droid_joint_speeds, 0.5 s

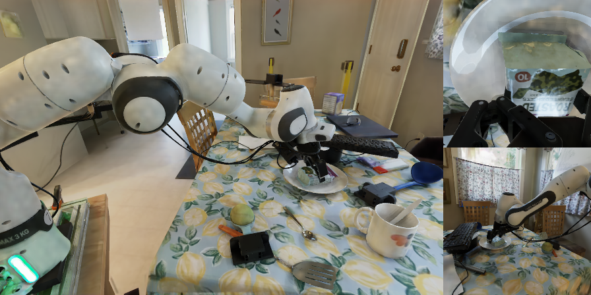R joints -12 68 16 -58 -30 143 31, 854 -49 29, 33 -10 -94, 28 96 0, 77. Camera 289 -526 482, 35 83 -43, 91 -41 -6

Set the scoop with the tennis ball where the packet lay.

[-0.02, -0.08, 0.00, -0.09, 0.00, 0.01, 0.01, 0.00]
